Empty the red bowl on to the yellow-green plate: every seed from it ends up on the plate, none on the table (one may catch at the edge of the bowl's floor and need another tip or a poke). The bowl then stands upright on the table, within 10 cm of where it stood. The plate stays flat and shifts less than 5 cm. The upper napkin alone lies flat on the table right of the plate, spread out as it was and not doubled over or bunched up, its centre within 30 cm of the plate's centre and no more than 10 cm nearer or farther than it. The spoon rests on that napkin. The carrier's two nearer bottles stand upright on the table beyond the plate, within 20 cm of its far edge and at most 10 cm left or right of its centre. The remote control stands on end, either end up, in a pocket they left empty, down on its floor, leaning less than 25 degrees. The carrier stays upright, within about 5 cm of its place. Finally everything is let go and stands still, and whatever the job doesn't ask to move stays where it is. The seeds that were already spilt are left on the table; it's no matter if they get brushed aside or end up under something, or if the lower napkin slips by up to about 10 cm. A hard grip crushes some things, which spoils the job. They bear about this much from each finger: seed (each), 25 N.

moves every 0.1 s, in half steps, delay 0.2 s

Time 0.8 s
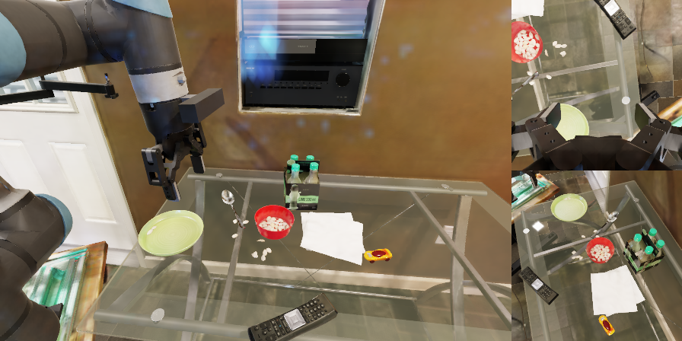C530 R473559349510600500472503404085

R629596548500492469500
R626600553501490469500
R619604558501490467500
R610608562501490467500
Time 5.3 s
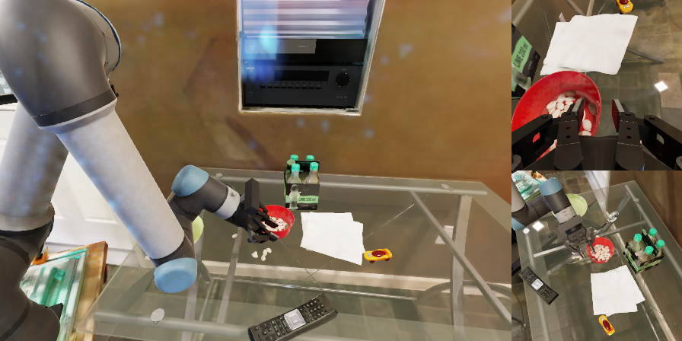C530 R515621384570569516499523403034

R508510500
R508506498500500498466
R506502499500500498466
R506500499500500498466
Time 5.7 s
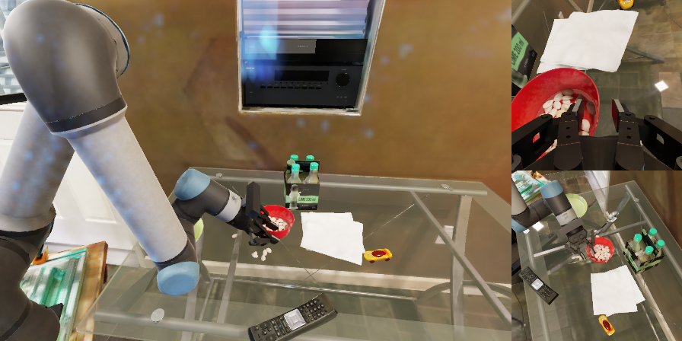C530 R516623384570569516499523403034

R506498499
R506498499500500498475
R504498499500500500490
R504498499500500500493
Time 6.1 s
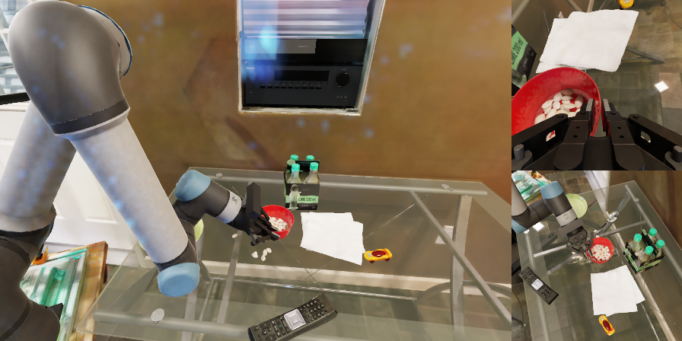C530 R516623384571569516499523403009

R502500500500500500493
R502494500500500500493
R500488500
R500474500
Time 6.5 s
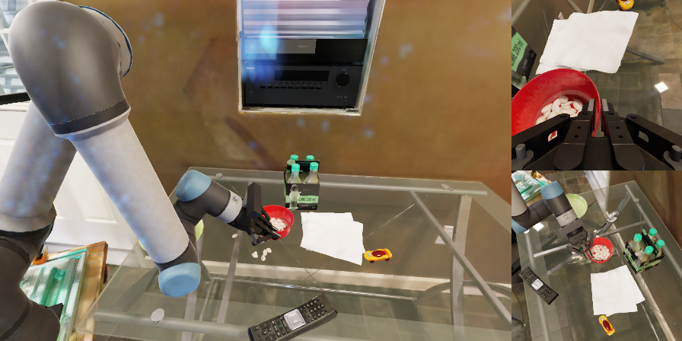C530 R517623383571569516499523403007

R500460500
R498446500
R498436500
R496448501
R496462501
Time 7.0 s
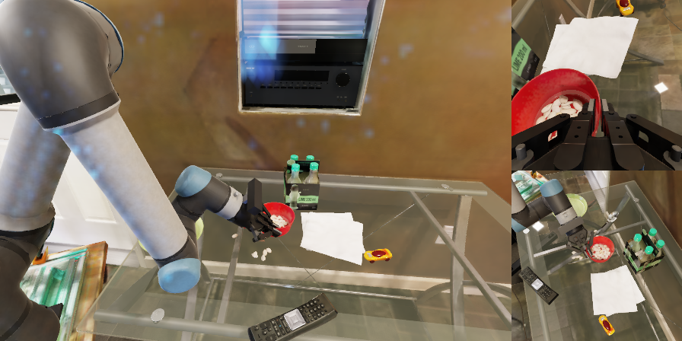C530 R517619383571569516499523403007

R496478501
R496488501
R496494501
hold
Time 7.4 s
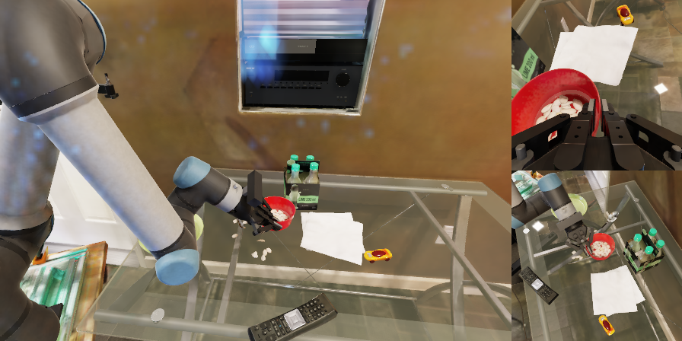C530 R517614383571569516499523403007

hold
R498504500
R498504500
R500504500
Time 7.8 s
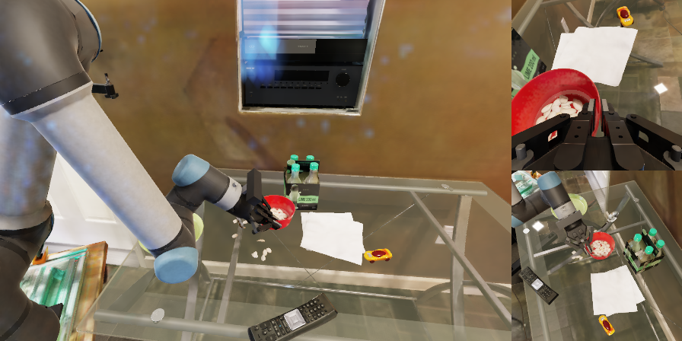C530 R517613383571569516499523403007

R500504500
R500504500
hold
hold
hold
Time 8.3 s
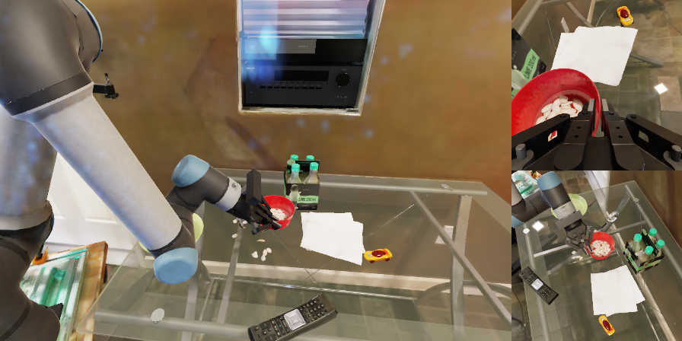C530 R517613383571569516499523403007

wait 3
R490500500
R477500499
R465500497
R458498497
R454496496
R458494497
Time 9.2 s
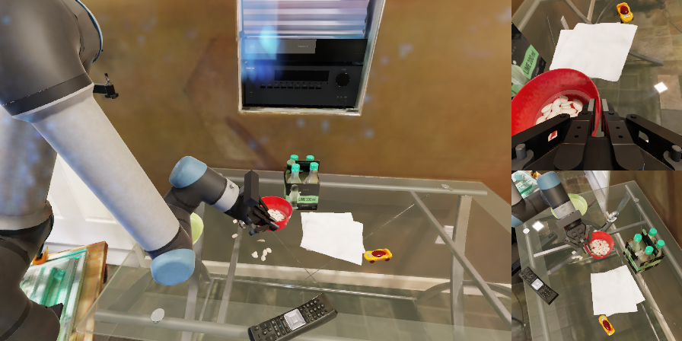C530 R514614383570569516499523403007

R458494497
R458494497
R456494495
R454494496
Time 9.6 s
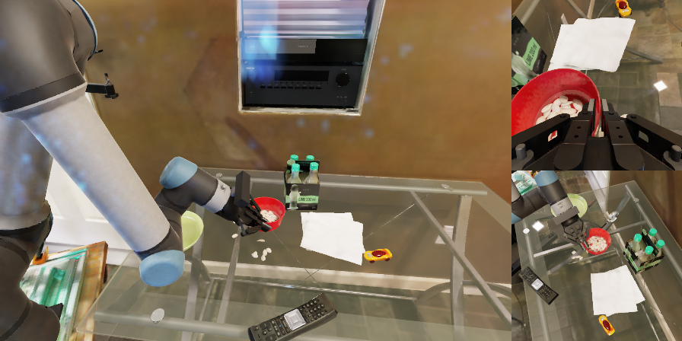C530 R508614383570569516499523403007

R452494496
R458494497
R458492497
R456492497
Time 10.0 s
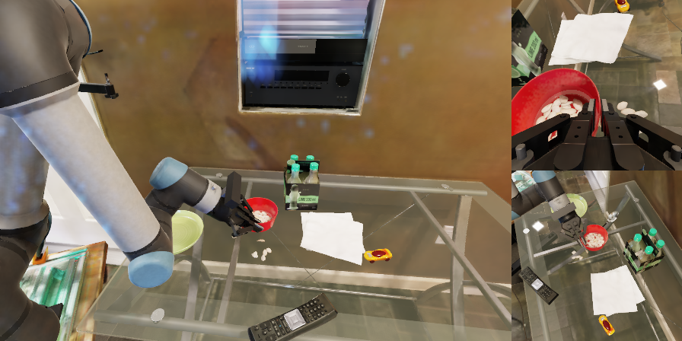C530 R503615382570569516499523403007

R454494496
R452494496
R452494496
R458494497
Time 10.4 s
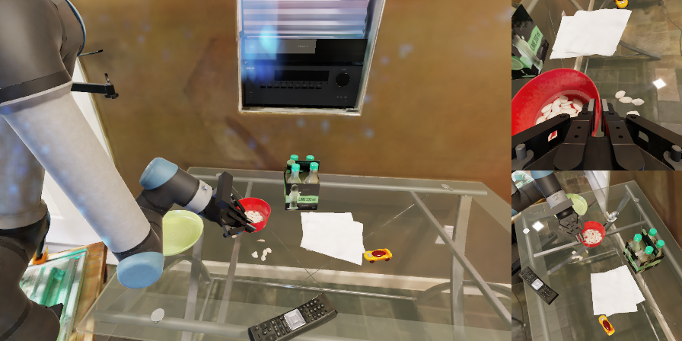C530 R497614382570569516499523403007

R458494497
R458494495
R456494495
R454494496500500500493
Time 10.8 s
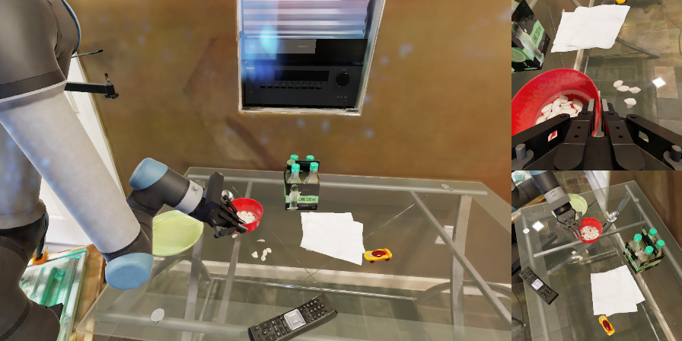C530 R493614382570569516499523403007

R452492496
R460492496
R458492497500500502493
R458492497499500504493
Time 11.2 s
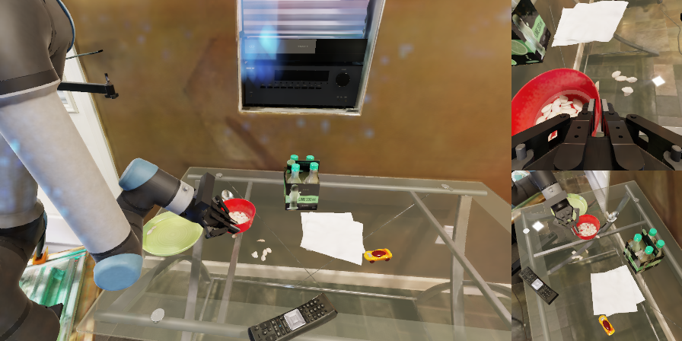C530 R487614381570570516499523403007

R456492495
R454494496499502506493
R452494496499502506493
R462494496
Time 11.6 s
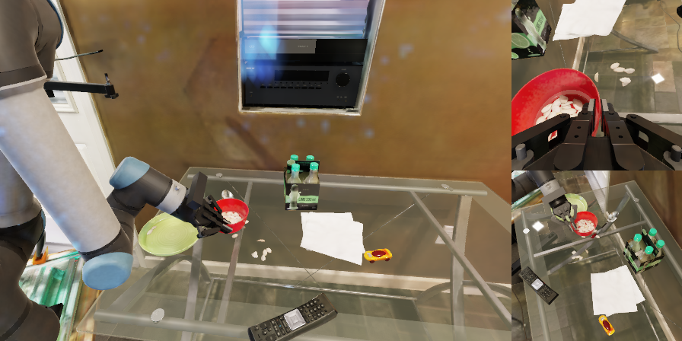C530 R482614381569571516499523403007

R462494496499500506493
R460494496498500509493
R456494495498500511493
R454494496499500513493
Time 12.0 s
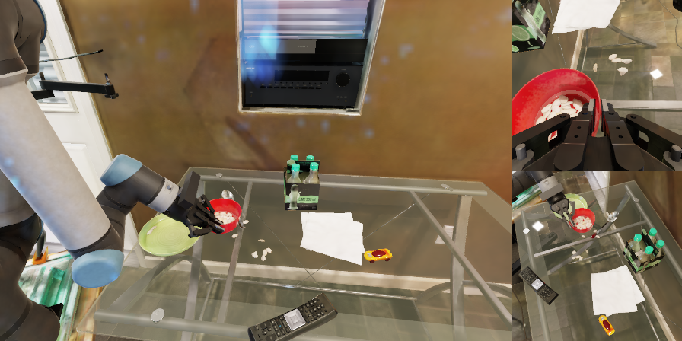C530 R477614381567573515498523403007

R454492496498500511493
R454492496499500513493
R452492496499500513493
R452492496497500515493
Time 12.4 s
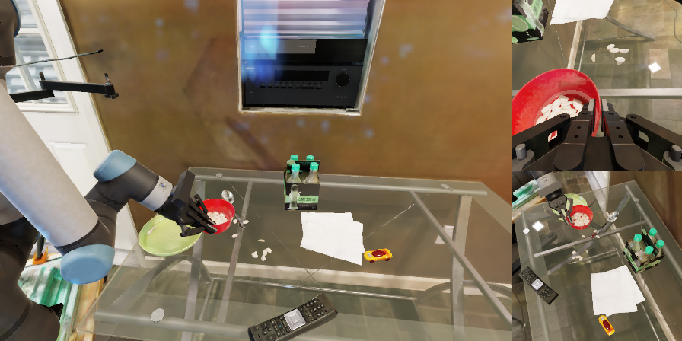C530 R472613380563576515497522402007

R450492496497500515493
R454492498497500515493
R454492498497500515493
R452492496499500515493
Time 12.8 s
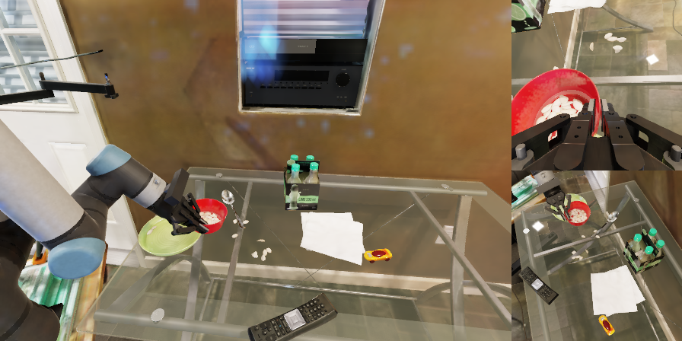C530 R465612380558580514496520402007

R452492496499500515493
R450492496499500516493
R454492496499500515493
R454492496497500515493
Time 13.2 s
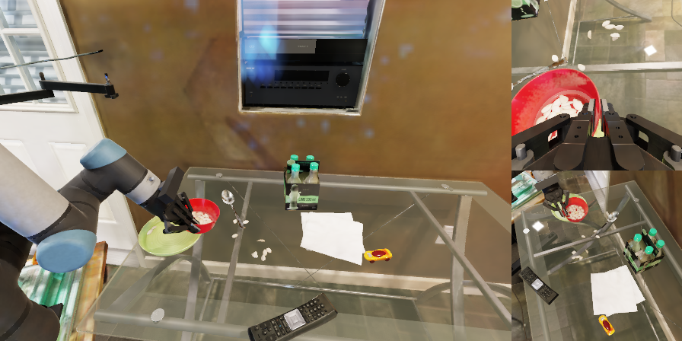C530 R461612379553583513495519402007

R452492496497500515493
R450492496497500515493
R450492496498500517493
R454492498499502515493
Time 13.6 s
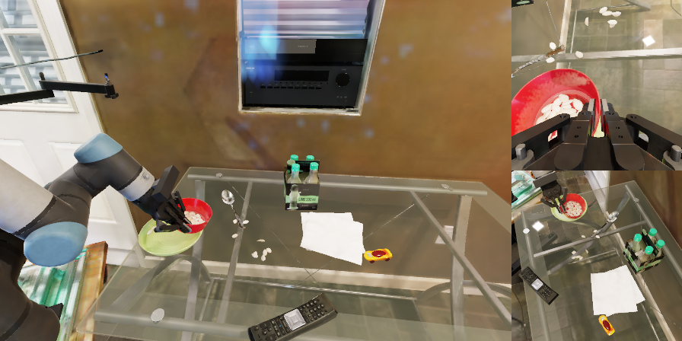C530 R455611379548587513493518402007

R454492498498502517493
R454492498498500517493
R454490498498500519493
R454490498498500521493
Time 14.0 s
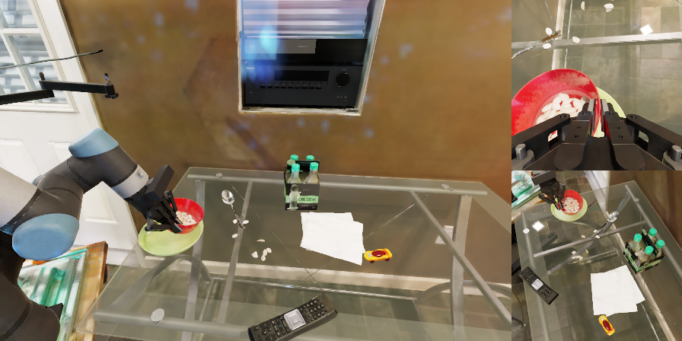C530 R449611378542590511492516402007

R453490498496500528493
R450490496495500536493
R456490497495500536493
R456490495493500544493
